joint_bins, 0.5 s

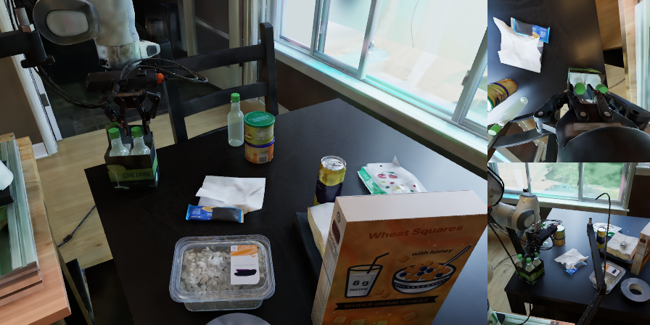R joints 0 -12 -24 -156 -8 146 -85, 367 -149 165, 0 0 -100, -93 36 0, 39. Camera 197 -922 602, 43 69 -58, 85 -52 0

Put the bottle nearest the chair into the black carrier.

126 110 137 145 126 93 134 109
